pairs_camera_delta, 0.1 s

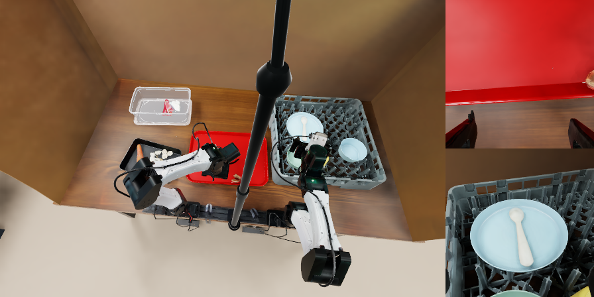R 367 -28 880, 30 -62 72, 94 30 -14, 94. L -31 110 936, -1 32 95, 99 14 -4, 65. Camera 992, 1 -47 -88

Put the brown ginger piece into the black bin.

R: position x=+0 y=+0 z=+0 rotation rx=+0.0 ry=+0.0 rz=-0.1 grip=+1 | L: position x=+73 y=+8 z=-12 rotation rx=+2.9 ry=-0.9 rz=-3.5 grip=+1
